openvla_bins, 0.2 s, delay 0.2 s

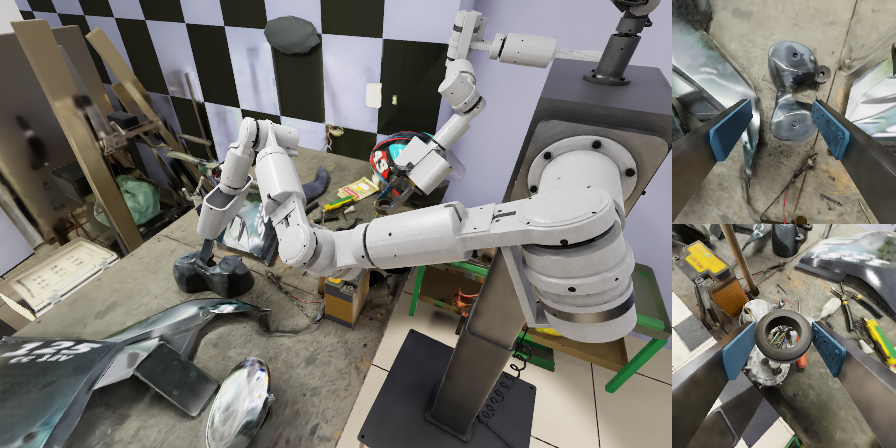R 137 -57 906, -63 71 30, -31 -59 75, 54. L -302 52 815, -42 72 56, 18 -53 82, 59. Camera 696, 0 -79 -62

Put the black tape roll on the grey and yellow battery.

122 135 103 127 108 115 38 128 128 128 128 128 128 163
